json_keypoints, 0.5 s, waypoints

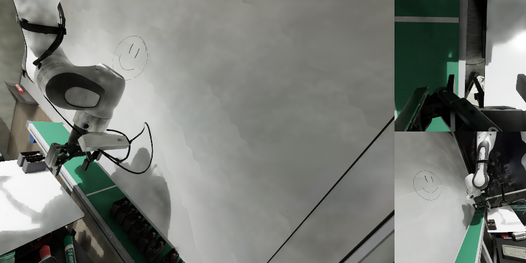R 382 2 105, -5 3 -100, -100 3 5, 77. Camera 92 -425 511, 91 34 -23, 41 -79 45
{"arm": {"points": [388.5, -1.6, 224.4, 430.5, 0.3, 102.0, 333.8, 2.7, 107.2]}}

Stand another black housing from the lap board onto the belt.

{"arm": {"points": [337.9, 98.7, 223.1, 382.9, 97.6, 101.8, 286.5, 100.4, 104.4]}}
